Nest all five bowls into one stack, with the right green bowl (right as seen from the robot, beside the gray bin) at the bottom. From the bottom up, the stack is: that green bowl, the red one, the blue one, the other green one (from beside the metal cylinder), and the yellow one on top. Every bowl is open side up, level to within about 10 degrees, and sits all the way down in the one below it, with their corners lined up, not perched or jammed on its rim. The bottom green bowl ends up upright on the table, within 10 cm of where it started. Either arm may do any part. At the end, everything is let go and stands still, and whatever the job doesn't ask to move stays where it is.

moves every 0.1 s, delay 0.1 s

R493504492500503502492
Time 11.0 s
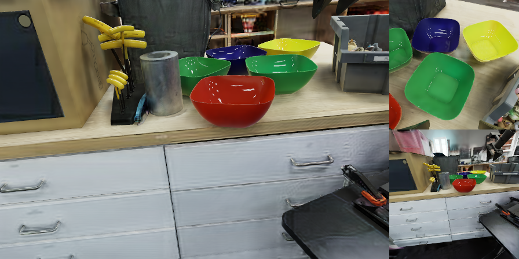C529 R583524434475569568593499536074

R487507484500506503492
R479513474500510505489
R476517468499513506495
R480518473499515506495
R482518475499518506496
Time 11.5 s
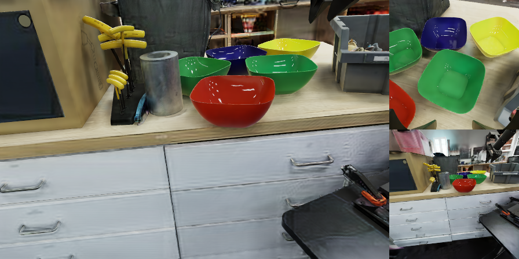C529 R574526424474567570595503532059

R482518477499520506491
R480520474499520507500
R480521473499521507495
R482522472500522507491
R484521473500523506500
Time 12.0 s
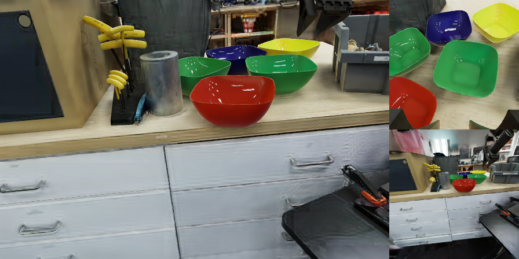C529 R562531412479564574598512516039

R486524472499523505500
R487528473498524504500
R487531474498523503500
R486532475498523503500
R486531476499524504500
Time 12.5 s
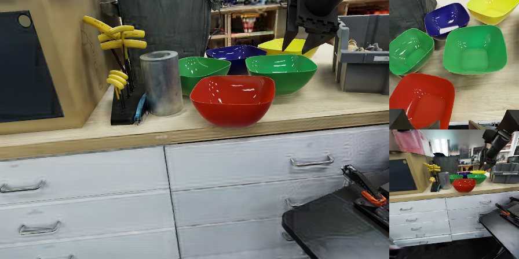C529 R551538400489564576598522496042

R488527480500523504500
R488528487502523505500
R490531494502522506500
R496524499502517504500
R499524507502511502500
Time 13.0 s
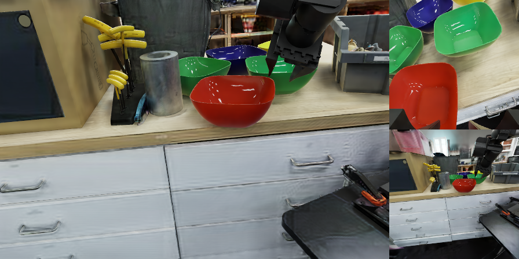C529 R544549394502565576592528474042

R502524511502506500500
R503525513502504498500
R501523513502502498500
R499519512
R499518510
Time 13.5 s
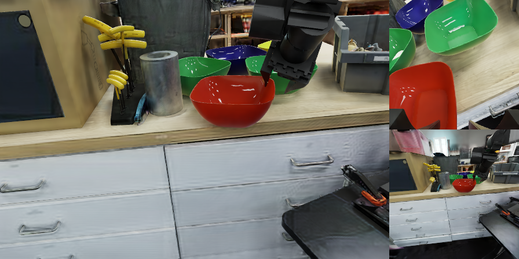C529 R544555397505564577590531469042

R500514508501500497500
R501513507501500497500
R502515507501500496500
R504518507501500495500
R504518507500500495500
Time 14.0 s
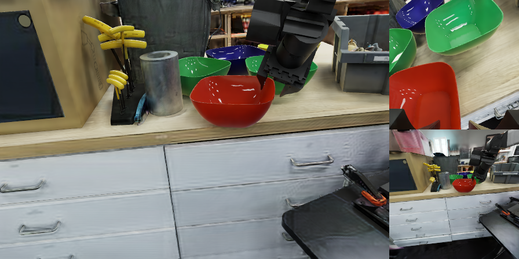C529 R542558399503563577589533469042

R504517506500500495500
R503514505500500495500
R504513503500499495500
R504512501500499495500
R505513501500500494500
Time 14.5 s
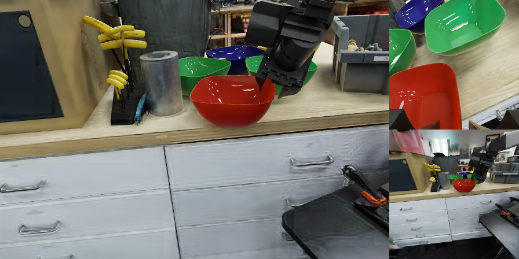C529 R542559400503563578589534469042

R506512501500500494500
R506511501500500494500
R506510501500500495500
R505507501500500496500
R503503501
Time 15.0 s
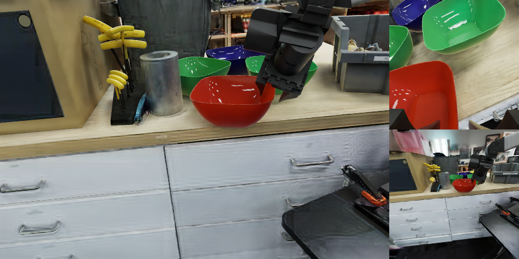C529 R543562400505563577591530470042

hold
hold
hold
hold
R500500500500500500460
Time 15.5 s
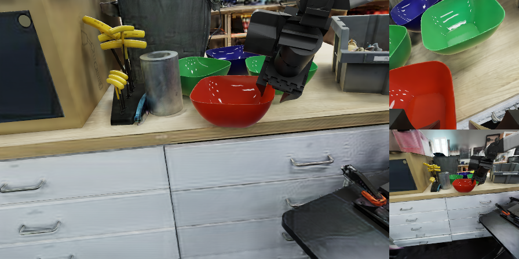C529 R543562401506563578591529470042

R500500500500500500460
R500500500500500500472
R500500500500500500493
hold
hold
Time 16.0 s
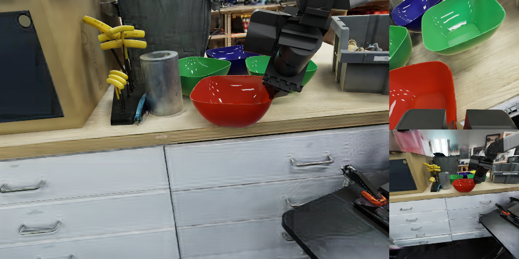C529 R543562401506563578591530470001

hold
R504491498500497501499
R507481497501495502499
R513464499502491504499
R518449501503489507499
R523439509503489509499
R523435515504489510499
